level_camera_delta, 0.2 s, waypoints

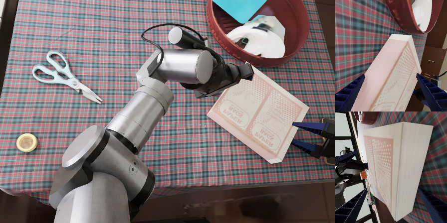R 500 651 162, -75 50 44, 43 87 -25, 103. L 325 654 297, 73 65 21, 62 -76 17, 103. Camera 711, 19 94 29, 98 -19 0

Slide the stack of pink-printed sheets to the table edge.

R490499508500500500500 L510499493500500499500
